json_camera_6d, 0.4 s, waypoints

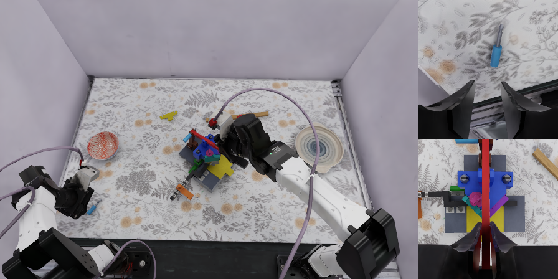R 40 29 799, -58 -13 80, 62 -70 34, 10. L -433 228 834, 9 23 97, 89 42 -18, 34. Camera 909, 0 -46 -89
{"right": {"position": [0.040, 0.029, 0.799], "rotation": [-0.522, -0.698, -0.490, 0.625, -0.704, 0.337], "gripper": 0.010}, "left": {"position": [-0.433, 0.228, 0.834], "rotation": [0.453, -0.875, 0.169, 0.887, 0.425, -0.180], "gripper": 0.034}}

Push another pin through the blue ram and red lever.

{"right": {"position": [0.040, 0.029, 0.799], "rotation": [-0.521, -0.698, -0.491, 0.625, -0.704, 0.337], "gripper": 0.000}, "left": {"position": [-0.427, 0.233, 0.838], "rotation": [0.443, -0.883, 0.157, 0.888, 0.408, -0.213], "gripper": 0.035}}
